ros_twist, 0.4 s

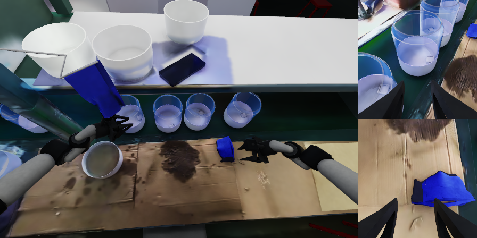R 343 -297 150, 2 58 -81, 100 -3 1, 44. L 476 198 223, 50 -75 -43, -83 -55 -1, 33. Camera 183 22 778, 48 -6 -87, -4 -100 5

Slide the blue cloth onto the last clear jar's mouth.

finished: true
